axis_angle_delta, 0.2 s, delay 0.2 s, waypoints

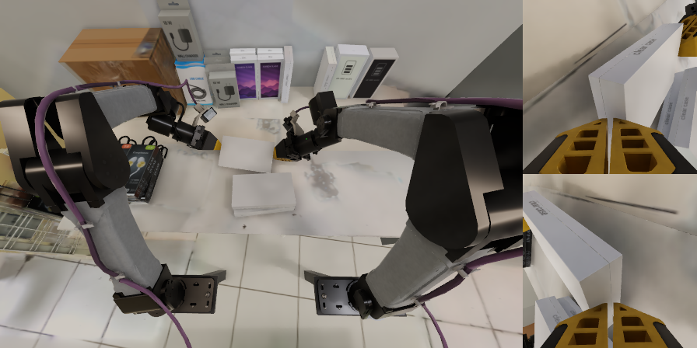R 374 -35 57, 3 75 -66, 18 -65 -74, 0. L 406 152 63, -3 -80 -60, -50 -51 70, 0. Camera 84 3 525, 43 2 -90, 1 -100 -2

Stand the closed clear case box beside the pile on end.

right position: 0.0 0.4 4.4; rotation: 0.15 -0.79 0.59 23.3
left position: -1.6 -3.0 4.4; rotation: -0.26 -0.92 -0.31 20.4
